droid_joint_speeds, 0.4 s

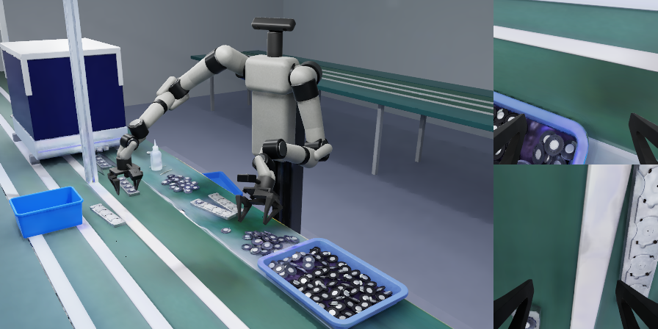R joints -24 55 -33 -89 -22 26 -68, 498 -375 87, 0 1 -100, 96 -28 0, 72. L joints 3 17 3 -120 3 66 -3, 590 282 185, 73 13 -67, -2 -98 -20, 89. Torso joints 680. Base. Camera 1651 1004 825, -77 -54 -34, -57 82 0

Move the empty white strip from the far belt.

[0.00, 0.00, 0.00, 0.00, 0.00, 0.00, 0.00, 0.18, 0.00, 0.00, 0.00, 0.00, 0.00, 0.00, 0.00, 0.01, 0.000, 0.047, -0.014, 0.033]
